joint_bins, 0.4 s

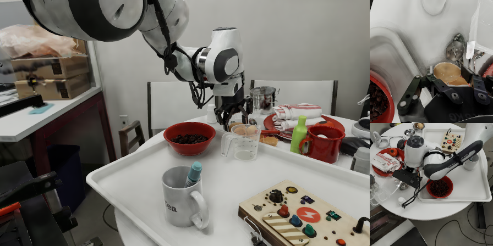R joints 9 87 3 -39 -6 138 124, 807 149 26, 21 4 -98, 91 -37 18, 63. Camera 159 -364 396, 58 72 -39, 76 -65 -6

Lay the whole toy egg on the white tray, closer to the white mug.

127 106 128 101 128 133 129 71
